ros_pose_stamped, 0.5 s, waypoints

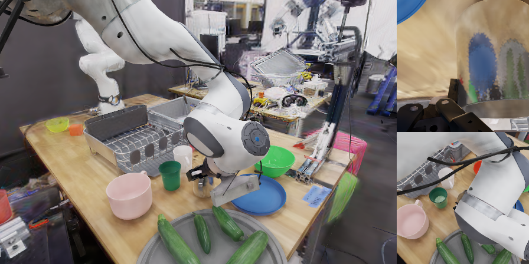R 589 -34 65, 12 70 -71, -99 17 0, 71. Camera 245 -522 506, 51 74 -43, 81 -58 -4
pose: {position: {x: 0.5893, y: -0.0343, z: 0.0651}, orientation: {x: -0.595, y: 0.706, z: 0.247, w: 0.293}}
gripper: {position: 0.0715}

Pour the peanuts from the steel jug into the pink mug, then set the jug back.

pose: {position: {x: 0.5884, y: -0.0325, z: 0.0682}, orientation: {x: -0.594, y: 0.706, z: 0.248, w: 0.294}}
gripper: {position: 0.0316}
